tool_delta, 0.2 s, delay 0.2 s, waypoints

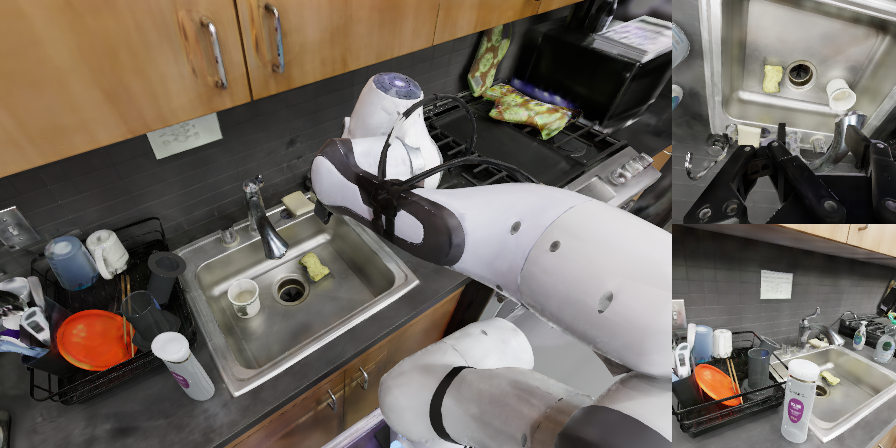R -3 554 567, -25 94 22, -69 -1 -72, 62. Camera 972, 0 72 69, 100 0 0

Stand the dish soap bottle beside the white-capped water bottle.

R506416489503498503501
